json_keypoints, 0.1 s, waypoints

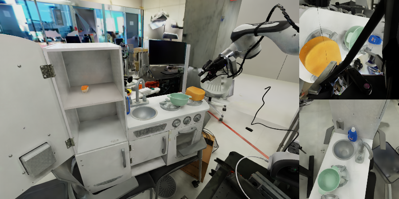R 643 -348 176, 33 71 -62, 3 65 76, 61. Camera 216 425 426, 69 -58 -43, -64 -77 0
{"arm": {"points": [604.0, -433.7, 250.0, 642.4, -374.6, 144.8, 644.5, -321.9, 206.5]}}

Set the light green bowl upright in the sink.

{"arm": {"points": [617.0, -383.8, 256.7, 647.3, -338.3, 143.7, 640.0, -280.8, 188.8]}}
